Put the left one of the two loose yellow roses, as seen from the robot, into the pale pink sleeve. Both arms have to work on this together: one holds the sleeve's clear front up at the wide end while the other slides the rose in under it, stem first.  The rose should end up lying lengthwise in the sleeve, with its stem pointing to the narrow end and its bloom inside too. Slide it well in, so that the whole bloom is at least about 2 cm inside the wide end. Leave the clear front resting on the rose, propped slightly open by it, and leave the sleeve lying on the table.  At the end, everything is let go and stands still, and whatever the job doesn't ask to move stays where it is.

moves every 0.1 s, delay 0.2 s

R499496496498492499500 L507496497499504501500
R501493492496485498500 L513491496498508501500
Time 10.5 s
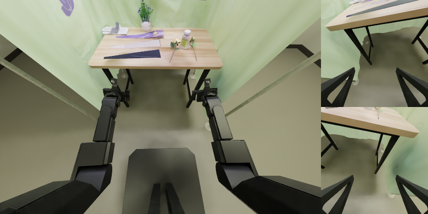C561 R568626354505551586599484504099e580604236 L432624351488551585598517504099e430604232

R509487490497483496500 L516486494498510502493
R508487488497483497500 L515486493498510502493
R505490486496483497500 L516488492498510501493
R503492486495483497500 L517489492498510501500
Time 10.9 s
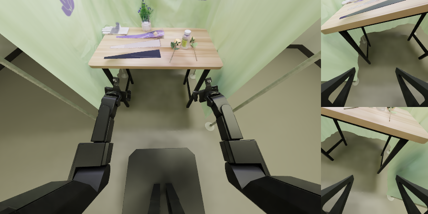C561 R567623352488555583595483525099e589601236 L437622349495554584598518494095e428604232

R504492487495482496500 L516488491498510502494
R504490489496482496500 L517488491498510502500
R505489490496483497500 L517488492498510502494
R505486494497483497500 L517488492498510501500
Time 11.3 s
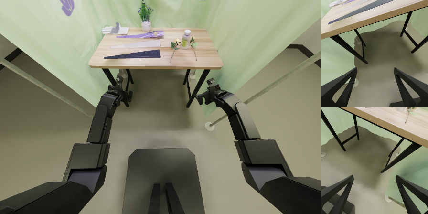C561 R566621345469561573585484550099e601595236 L444618347506558581596519480087e425603232

R506485496497483496495 L517487494499510501495
R507489494496483496495 L516485495499510502500
R507491494496483497500 L517486494498510502494
R507491494496483497500 L517483496499510502500
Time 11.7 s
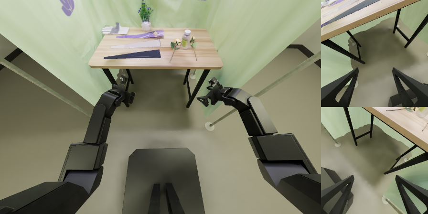C561 R565617341454565561570485569097e611588239 L450617343514562577593519468082e422602232

R508490495496484497500 L517480499500510501494
R507489495496484497500 L517481498500510501500
R507490495496484496500 L516482497500510502495
R507490495495484497500 L517483497499510502500
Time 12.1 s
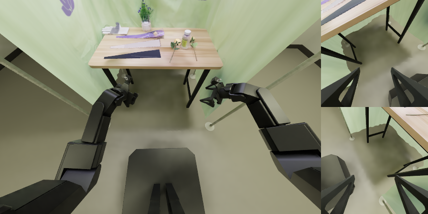C561 R564613336440569540546488588094e619579247 L458614340524567570586518453074e420600235

R507490494495484497500 L517483497499510501495
R509491495496484496500 L517482498500510501500
R508490495496484497495 L516483497499510502494
R507489496497485497495 L517483496499510501500
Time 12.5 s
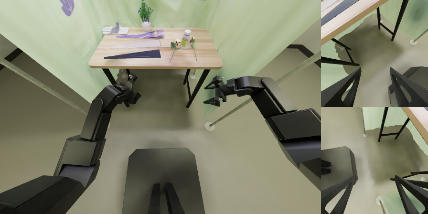C561 R563610332435573522524492597094e622572255 L464611337531571563580517442069e419599238

R508488496498485495500e509470523 L517482497500510501494
R507487494499484495500e509469522 L516484496499510502500
R509485494500483493495 L516484497499510502494
R506486495501485493495 L517483497500510501500
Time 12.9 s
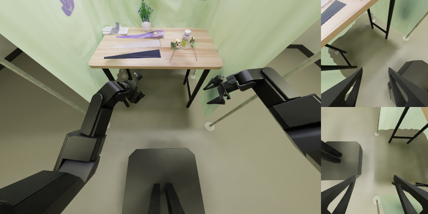C561 R562607328434575502499496600089e624564264 L471607335538574555571515431062e418598243

R504485495503485493491 L517485496499510501495
R507484493505484491494 L517485496499510501500e490487521
R505477492507482492491 L517485497499510501494e488484524
R502478491507482492495 L514486496499510503500
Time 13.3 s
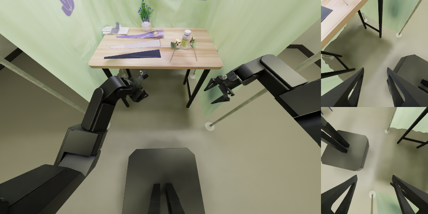C561 R564603324443581487473497596080e626552272 L479603332545577545559512420055e417595250

R500479489506482492492 L515486496499510502494
R500480490507482491495 L518486495499510501500e492483525
R500479490507482492491 L519487496498510501495e490479528
R501480490507482492494 L514488496498511503500
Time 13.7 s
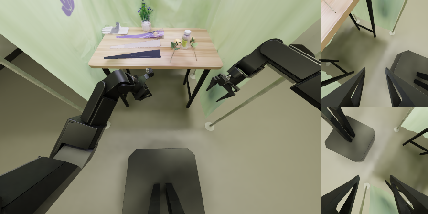C561 R565597321454587482453493588071e628539277 L484600329548580537549510414048e415592256

R501480488507482492491 L514488497498509502494
R501481489507482492495 L516490496498509501500e495478526
R501480488506482492492e498459507 L519489495498510501494e493473530
R501480489507482492495e497455507 L514490497499511504500
